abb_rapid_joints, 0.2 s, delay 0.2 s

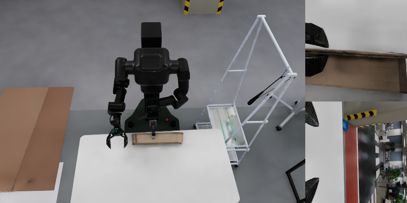R joints 21 -2 -7 -127 -7 27 6, 482 -260 157, 96 5 -28, 4 -100 -4, 94. L joints -7 9 -66 -111 -117 65 -92, 337 6 79, 53 2 -85, -85 -4 -53, 14. Camera 1156 -12 1692, -59 1 -81, 2 100 0
T_ROB_R: MoveAbsJ [21.4,-2.4,-7.1,-127.4,-6.8,27.3,6.2], vmax, fine, tool0;
T_ROB_R: g_MoveTo 94.4;
T_ROB_L: MoveAbsJ [-7.1,8.7,-65.5,-110.6,-116.7,65.2,-92.0], vmax, fine, tool0;
T_ROB_L: g_MoveTo 13.7;

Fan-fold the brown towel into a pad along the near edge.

T_ROB_L: MoveAbsJ [-6.8,9.0,-65.6,-110.2,-114.9,65.7,-90.8], vmax, fine, tool0;
T_ROB_L: g_MoveTo 85.3;
